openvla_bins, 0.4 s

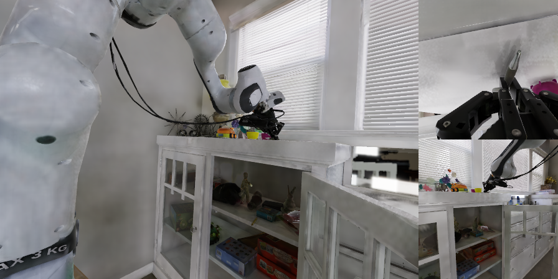R 300 -11 779, 48 71 50, -60 -15 78, 10. Camera 373, 6 -100 0

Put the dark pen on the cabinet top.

128 128 128 128 128 128 0
